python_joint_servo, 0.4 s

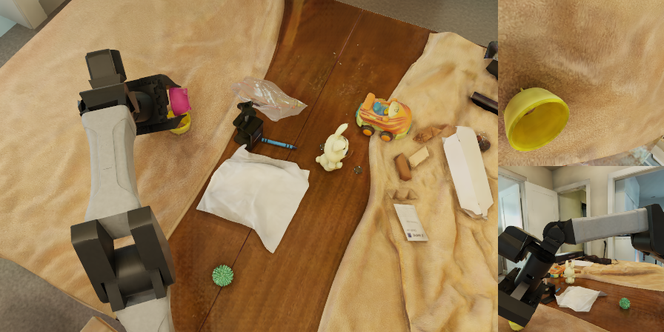R joints 48 146 138 -47 22 -87, 486 384 110, 63 14 -76, 58 57 59, 56. Camera 142 -6 752, 40 25 -88, 53 -85 0
arm.servo_j([0.838, 2.552, 2.414, -0.828, 0.383, -1.517])
arm.gripper.move(0.056)

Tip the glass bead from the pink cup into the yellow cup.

arm.servo_j([0.795, 2.346, 2.110, -0.617, 0.174, -1.208])
arm.gripper.move(0.051)
